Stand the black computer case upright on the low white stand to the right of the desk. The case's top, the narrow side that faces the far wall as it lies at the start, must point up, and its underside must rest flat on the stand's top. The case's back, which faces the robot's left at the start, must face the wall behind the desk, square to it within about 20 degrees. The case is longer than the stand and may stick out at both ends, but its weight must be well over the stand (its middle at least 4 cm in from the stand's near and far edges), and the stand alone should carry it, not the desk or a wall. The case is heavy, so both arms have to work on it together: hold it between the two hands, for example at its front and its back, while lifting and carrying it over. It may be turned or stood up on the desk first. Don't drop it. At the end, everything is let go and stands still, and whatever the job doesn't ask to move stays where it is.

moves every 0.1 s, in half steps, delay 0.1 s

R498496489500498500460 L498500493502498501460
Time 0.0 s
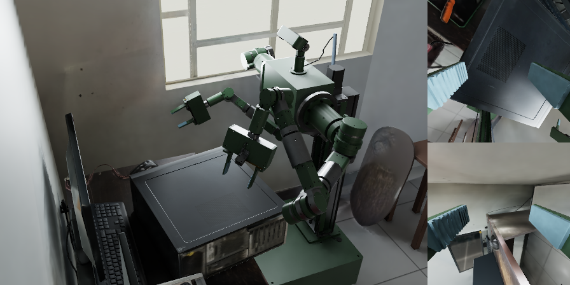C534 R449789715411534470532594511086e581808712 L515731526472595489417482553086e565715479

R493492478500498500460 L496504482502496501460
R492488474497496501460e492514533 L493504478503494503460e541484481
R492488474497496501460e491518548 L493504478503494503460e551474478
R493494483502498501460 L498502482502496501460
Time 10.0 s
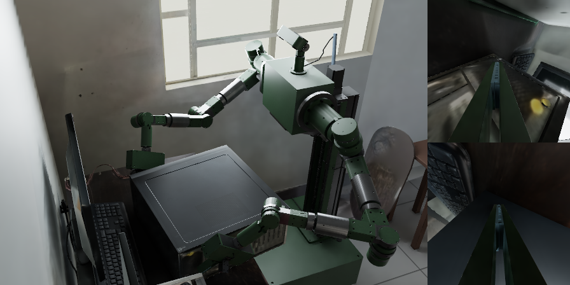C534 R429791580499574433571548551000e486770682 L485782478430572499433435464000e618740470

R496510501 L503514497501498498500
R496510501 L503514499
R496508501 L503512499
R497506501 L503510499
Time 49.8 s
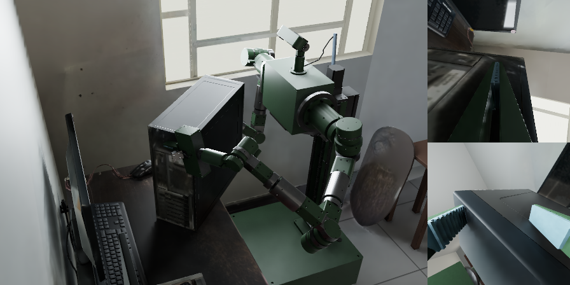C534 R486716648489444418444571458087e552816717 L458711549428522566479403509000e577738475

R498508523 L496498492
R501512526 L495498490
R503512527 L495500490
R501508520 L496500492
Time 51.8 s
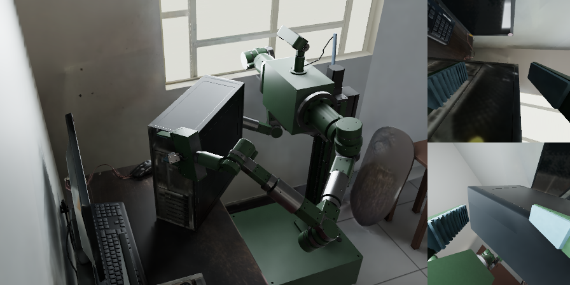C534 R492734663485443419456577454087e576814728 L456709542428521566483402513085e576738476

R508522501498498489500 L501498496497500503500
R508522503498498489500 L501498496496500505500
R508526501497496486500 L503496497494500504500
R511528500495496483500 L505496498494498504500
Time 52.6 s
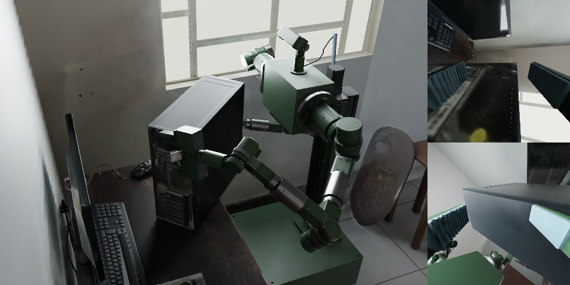C534 R495744663478442421475581448087e592808728 L457707541426522564489403520085e577737475

R509528499495494483500 L504496499494500504500
R511526500495496483500 L504496499494498504500
R509518499498496489500 L503496499494498504500
R507520498498496489500 L503496497494500504500
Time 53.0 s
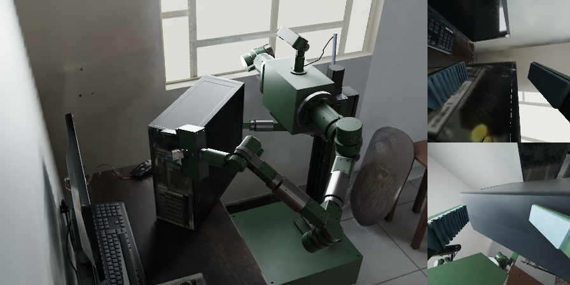C534 R497750663474443422485582445087e598805730 L458707541425522563492403524085e578737475

R509524499495496483500 L504496499494500504500
R509528499496496482500e528486516 L506496500494500504500
R509528499495494483500e522488521 L506496500494500506500
R507520498498496489500 L503498499
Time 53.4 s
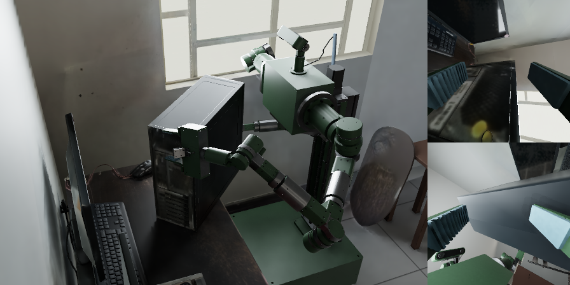C534 R499755663470444423496581442087e603802731 L459706541425522562495404528085e579737474

R507518498498496489500 L503496499497498503500
R510522497495496485500 L504496499494498504500
R510526497493496483500 L506496500494500506500
R510528497496494482500e519488518 L506496500494500506500
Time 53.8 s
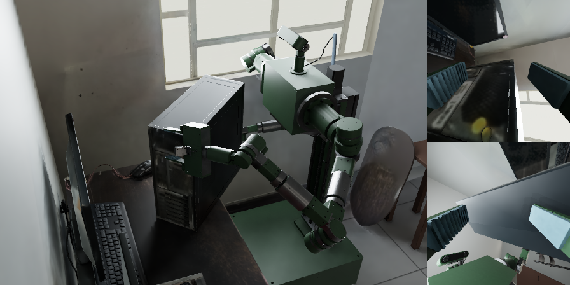C534 R500759662467445424506580440087e606800733 L460705541423522561498405532085e580736474

R505518498498496489500e509494522 L504498499
R505518498498498489500 L504496499497500503500
R508522496497496484500 L506496500494500504500
R510528497495494483500 L506496500494498506500
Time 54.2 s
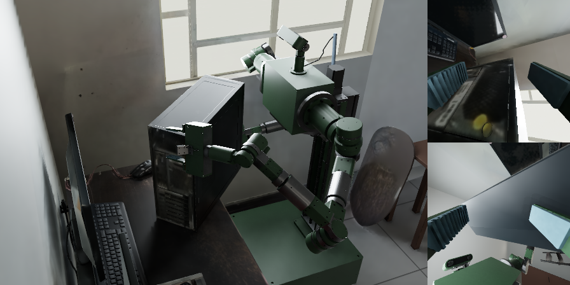C534 R502764662464446424516577438087e609798735 L461705541423522560501406535085e581736474

R510528497495494483500 L506496500494498506500
R505516498498498489500 L504498501
R505516498498498489500 L504496501497500503500
R508524496495496485500e510494514 L504496499494500504500
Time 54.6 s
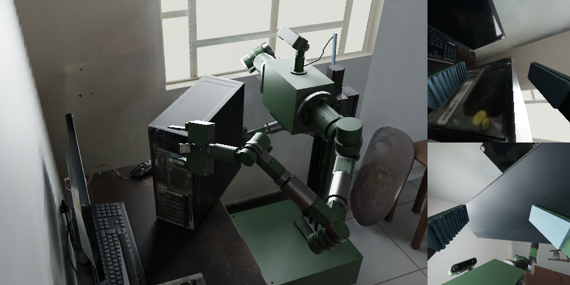C534 R503768661461448424526573437087e613795735 L462704541422521558504408538085e582736473

R508528496495494483500e511492517 L506494500494500504500
R508528496496494482500 L506494502494500504500
R505516498498498489500 L504498501494498504500
R505516498497496490500 L504498501494498504500
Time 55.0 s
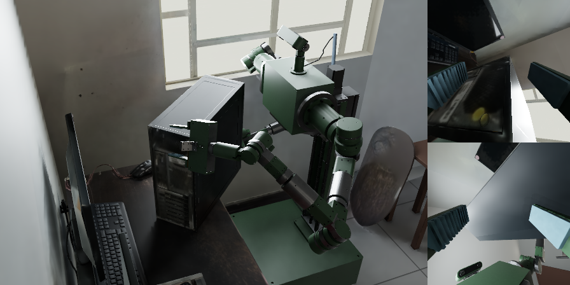C534 R505774660457451424536568436087e615794737 L463703542421521557507410542085e583736473

R506522496495494485500 L506496500494500504500
R508526495496496482500 L506494500494500504500
R508528495496496482500 L508494503494500504500
R505516498497496490500e503498514 L504496501
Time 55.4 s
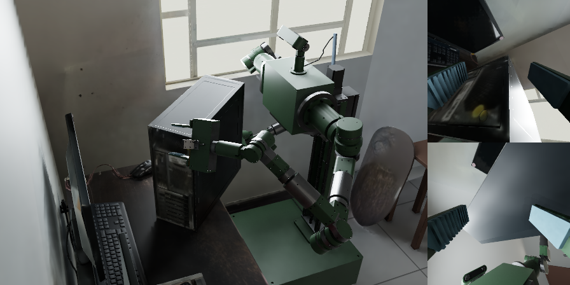C534 R506778659455453424545561435087e617792738 L464702542420521556509412546085e584735472

R505516498497496490500e501500515 L504498501496500505500
R506524496497496484500 L506496502494498506500
R506528494496496482500 L508496503494498506500
R506528494495496483500 L508496501494500504500
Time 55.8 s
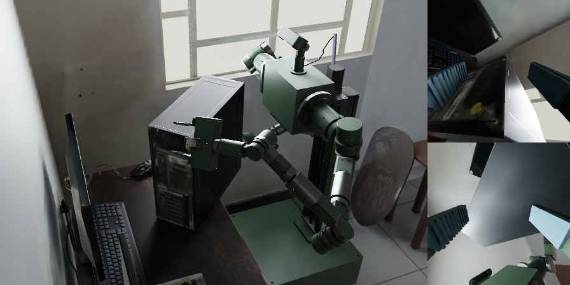C534 R507783659452456424553555435087e618791739 L465701542419520555513414549085e585735472

R504516495497496490500 L504498499
R504516495498496489500 L504496501497498503500
R506524494495496483500 L505496504494498506500
R506526494495496483500 L508494503494500506500
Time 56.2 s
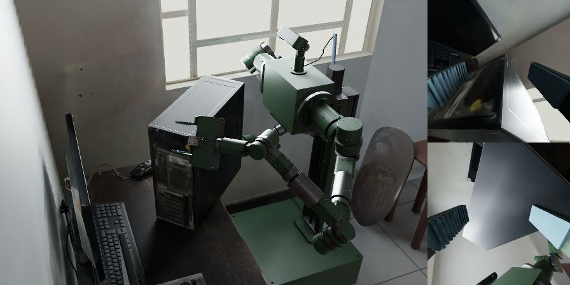C534 R508787657450459424560547435087e619790740 L467700543418519554514416552085e586735472

R505526493495496483500 L508496503494500504500
R504518495497496490500 L504498501
R504518495497496490500 L504496501497500503500
R503524492495496483500 L508496503494500504500
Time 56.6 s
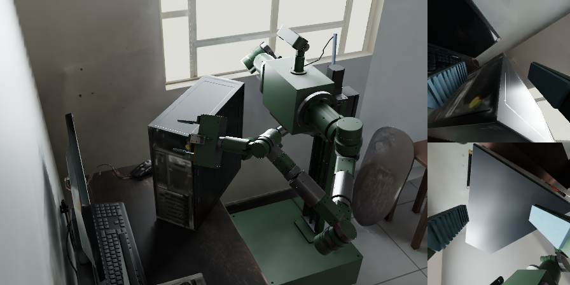C534 R509792656448462423566539436087e619789740 L468700543417519553517418555085e587735472

R503526492496496482500 L509496503494498506500
R503526492495494483500 L507494505494498506500
R504518495497496490500 L504496501
R501520492497498490500 L506498502497500503500
